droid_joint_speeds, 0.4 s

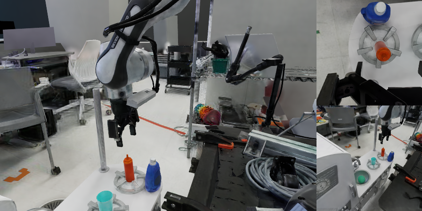R joints -15 60 0 -87 -3 141 -11, 625 -168 183, -12 0 -99, 1 100 0, 88. Camera 260 412 563, 36 -87 -34, -92 -39 0

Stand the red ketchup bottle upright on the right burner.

[0.00, 0.00, 0.00, 0.00, 0.00, 0.00, 0.00, 0.00]
